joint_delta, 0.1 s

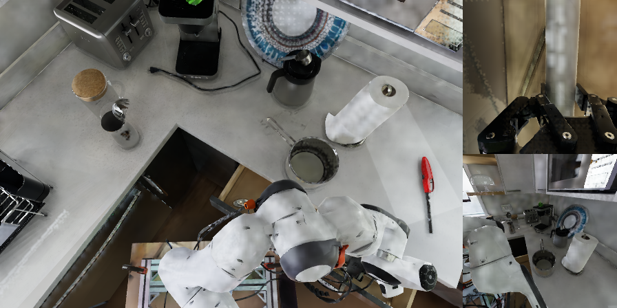R joints -46 41 -40 -114 45 126 8, 73 -537 -129, 13 20 -97, 83 -55 0, 43. Camera 85 -85 1015, 34 0 -94, -1 -100 0

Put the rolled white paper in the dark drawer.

R489512508504505517478506
